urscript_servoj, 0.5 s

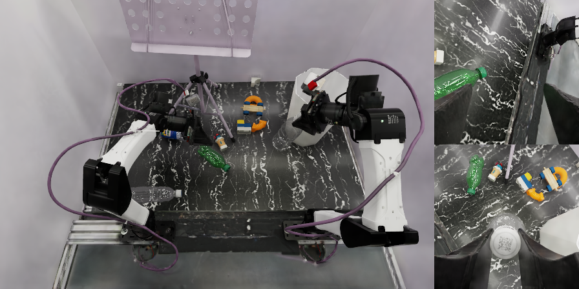R joints 2 70 99 -72 -41 -39, 247 -200 377, 53 67 -52, 82 -56 11, 30. L joints -16 87 68 -32 62 6, 283 79 222, 6 -93 -36, -73 -29 62, 92. Camera -182 25 950, 51 2 -86, 0 -100 -2
servoj([0.0272, 1.2147, 1.7258, -1.2651, -0.7205, -0.6727]) # right
rq_move(172) # right
servoj([-0.2774, 1.5157, 1.1946, -0.5623, 1.0884, 0.0992]) # left
rq_move(2) # left

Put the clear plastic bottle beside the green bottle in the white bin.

servoj([-0.1720, 1.3057, 2.0304, -0.9080, -0.6370, -0.5550]) # right
rq_move(255) # right
servoj([0.0067, 1.2283, 0.9859, -0.9522, 0.7533, -0.3061]) # left
rq_move(1) # left
